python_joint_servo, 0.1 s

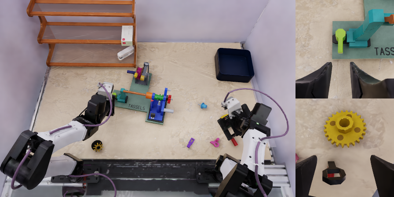R joints -32 53 29 -35 -22 -59, 203 -388 69, 58 7 -81, 46 -85 26, 89. L joints -28 73 23 20 -13 -8, 312 180 73, 84 -18 -51, -21 -98 1, 31. Camera -154 12 966, 48 -1 -88, 0 -100 1
right.servo_j([-0.551, 0.930, 0.500, -0.614, -0.384, -1.021])
right.gripper.move(0.089)
left.servo_j([-0.482, 1.269, 0.393, 0.343, -0.235, -0.137])
left.gripper.move(0.031)

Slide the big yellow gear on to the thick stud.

right.servo_j([-0.557, 0.935, 0.530, -0.634, -0.457, -1.070])
left.gripper.move(0.032)
